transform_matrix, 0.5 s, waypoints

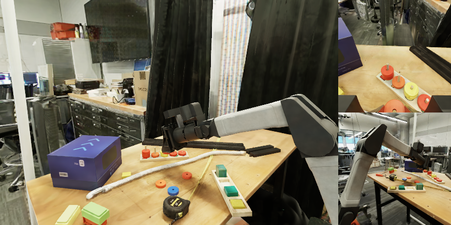R 583 22 76, 92 5 -39, 5 -100 0, 32. Camera 67 476 393, 72 -66 -23, -68 -73 -2
matrix: 0.393 0.052 0.918 0.583 0.024 -0.999 0.046 0.022 0.919 0.004 -0.393 0.076; gripper: 0.032

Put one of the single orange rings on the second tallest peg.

matrix: 0.386 0.072 0.920 0.615 0.033 -0.997 0.064 0.016 0.922 0.006 -0.388 0.078; gripper: 0.020
